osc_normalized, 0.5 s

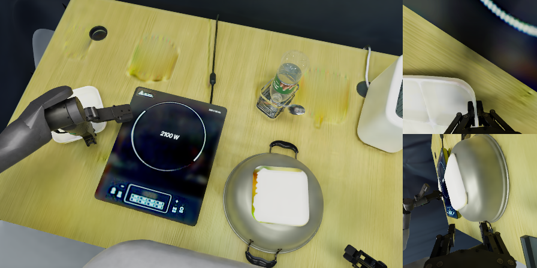R 213 -303 130, 46 81 -38, -18 -33 -93, 41. L 371 410 26, 17 13 -98, -81 -55 -21, 4. Camera 131 21 884, 34 9 -93, 25 -97 0

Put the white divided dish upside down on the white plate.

[0.000, 0.000, 0.000, 0.000, 0.000, 0.000, -0.11, -0.002, -0.002, 0.237, 0.000, 0.000, 0.000, 1.00]
